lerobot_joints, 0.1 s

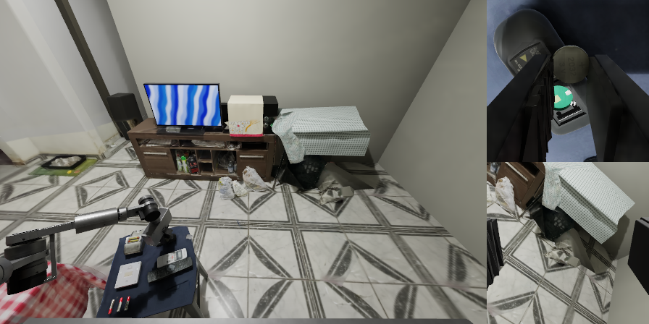R joints 156 12 -52 -108 107 128 8, 350 -515 763, 88 1 -47, 31 -77 57, 72. L joints 52 68 -38 -66 -48 69 48, 525 397 38, 6 6 -100, -99 15 -5, 18. Base. Camera 80 1 822, 81 1 -58, 0 -100 -1
{"right_j1.pos": 156.4, "right_j2.pos": 11.7, "right_j3.pos": -52.3, "right_j4.pos": -107.6, "right_j5.pos": 107.4, "right_j6.pos": 127.7, "right_j7.pos": 7.6, "right_grip.pos": 100, "left_j1.pos": 52.4, "left_j2.pos": 68.5, "left_j3.pos": -38.2, "left_j4.pos": -66.3, "left_j5.pos": -47.9, "left_j6.pos": 68.6, "left_j7.pos": 48.2, "left_grip.pos": 25, "forward.pos": 0.0, "left.pos": 0.0, "turn_left.pos": 0.0}

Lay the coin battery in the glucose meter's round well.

{"right_j1.pos": 156.4, "right_j2.pos": 11.7, "right_j3.pos": -52.3, "right_j4.pos": -107.6, "right_j5.pos": 107.4, "right_j6.pos": 127.7, "right_j7.pos": 7.6, "right_grip.pos": 100, "left_j1.pos": 52.1, "left_j2.pos": 68.3, "left_j3.pos": -39.0, "left_j4.pos": -64.9, "left_j5.pos": -48.6, "left_j6.pos": 68.4, "left_j7.pos": 39.7, "left_grip.pos": 21, "forward.pos": 0.0, "left.pos": 0.1, "turn_left.pos": 0.0}
